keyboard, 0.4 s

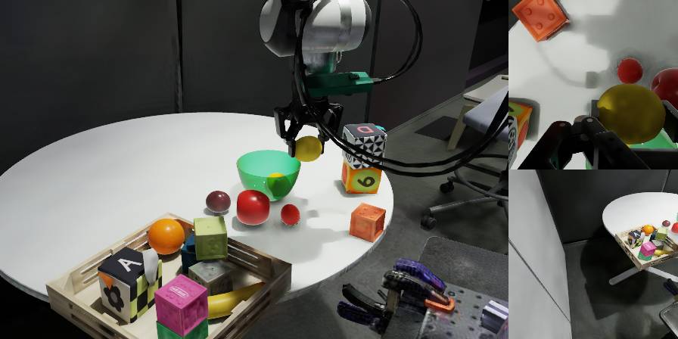R 107 404 910, -1 100 -2, -95 -2 -31, 61. Camera 570, 0 44 90, 100 0 0

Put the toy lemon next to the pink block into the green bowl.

> a58 f30 w95 q15 x40
